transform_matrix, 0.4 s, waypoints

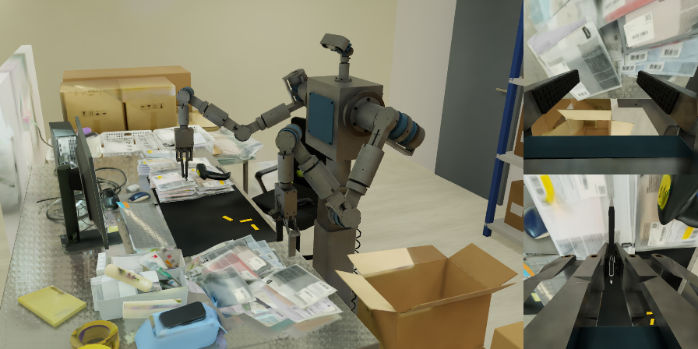R 549 -438 116, 4 -1 -100, -100 4 -4, 8. L 405 409 133, -2 0 -100, -1 -100 0, 93. Camera 953 1672 886, -33 -88 -34, -94 35 0
right matrix: -0.038 -0.999 0.035 0.549 -0.999 0.037 -0.014 -0.438 0.013 -0.036 -0.999 0.116; gripper: 0.008
left matrix: 1.000 -0.012 -0.019 0.405 -0.012 -1.000 0.001 0.409 -0.019 0.000 -1.000 0.133; gripper: 0.093

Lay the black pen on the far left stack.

right matrix: -0.046 -0.998 0.044 0.574 -0.999 0.045 -0.006 -0.477 0.004 -0.045 -0.999 0.098; gripper: 0.003
left matrix: 1.000 -0.012 -0.019 0.407 -0.012 -1.000 0.002 0.411 -0.019 -0.002 -1.000 0.134
